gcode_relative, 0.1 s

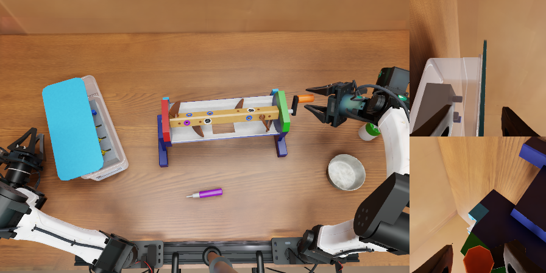R 384 -255 204, 50 67 -55, -71 -5 -70, 45. L 331 523 98, 98 -21 -3, 4 2 100, 39. Camera 29 40 917, 33 -1 -94, -2 -100 1

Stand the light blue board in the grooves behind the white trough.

T1 G91 G1 X0.0 Y0.0 Z0.0 A0.0 B0.0 C0.0 S45.1
T2 G91 G1 X6.8 Y-0.3 Z3.9 A0.5 B-0.3 C-2.2 S40.2
